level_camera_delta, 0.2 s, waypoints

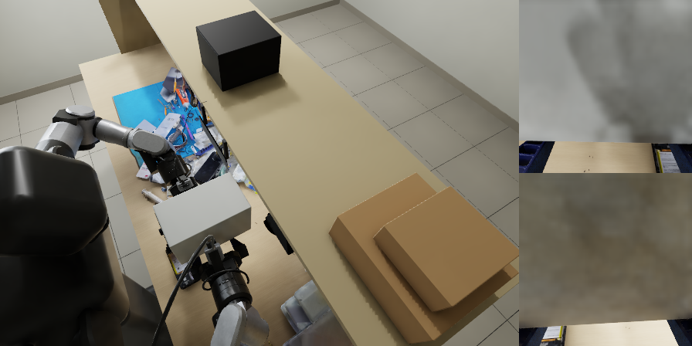R -134 860 310, -39 36 85, 90 -3 43, 103. L -176 860 383, 51 35 -78, -84 1 -54, 102. Camera 1060, 1 83 55, 100 -1 0

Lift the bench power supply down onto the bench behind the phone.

R493509501501498501501 L497510493500501499501
